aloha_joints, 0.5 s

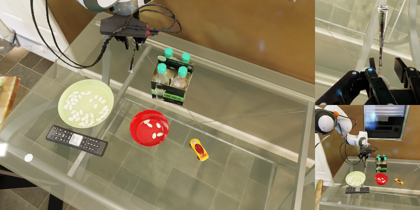R joints 19 41 14 -96 -14 135 -39, 580 360 50, 1 0 -100, -98 18 0, 36. Camera 639 -186 633, 3 45 -89, 100 -7 0
[0.331, 0.708, 0.252, -1.671, -0.246, 2.360, -0.688, 0.41]

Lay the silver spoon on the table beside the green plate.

[0.323, 0.728, 0.265, -1.641, -0.244, 2.332, -0.704, 0.41]
